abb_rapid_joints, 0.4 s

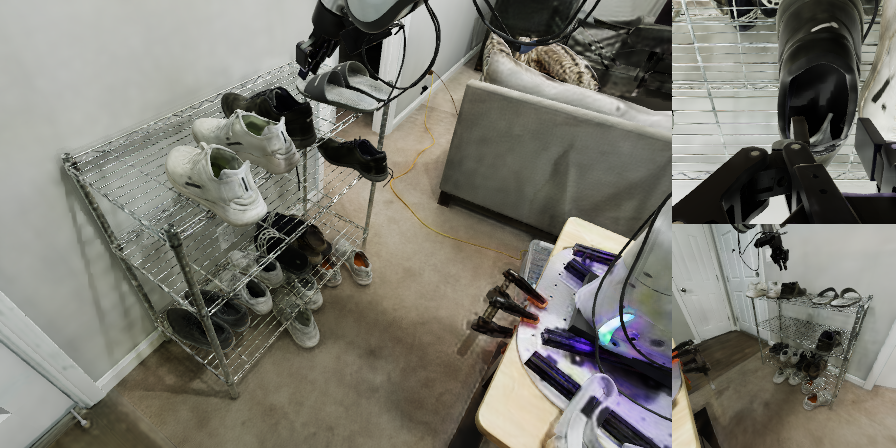R joints 2 21 2 -96 -2 145 4, 770 45 332, 45 0 -89, -3 100 -1, 32. Camera 220 673 661, 42 -58 -70, -79 -61 4
MoveAbsJ [1.8,21.4,1.8,-96.4,-2.2,144.7,4.4], vmax, fine, tool0;
g_MoveTo 32.3;

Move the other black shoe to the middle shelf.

MoveAbsJ [0.1,24.0,2.5,-100.5,-1.1,158.0,1.6], vmax, fine, tool0;
g_MoveTo 42.0;
